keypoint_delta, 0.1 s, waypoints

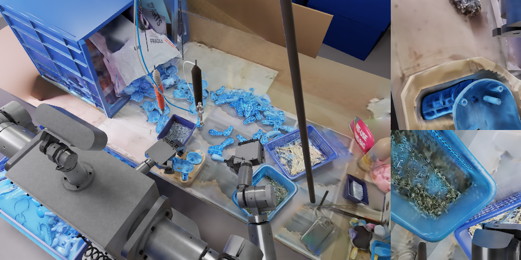R 216 1036 549, 28 95 -15, -60 6 -80, 82, tips -59 -47 147, -84 -141 146, -59 -159 143, -6 -90 64. L -118 1147 631, 12 99 -8, 26 4 97, 75, tips -58 69 138, -72 152 129, -49 175 130, -11 105 32. Camera 1211, -1 82 58, 100 1 0

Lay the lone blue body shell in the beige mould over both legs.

R500501501503499501498499494t500499500i501502500m501501500r500500500 L500488501502502503498500493t500500500i500500500m498505500r500500501
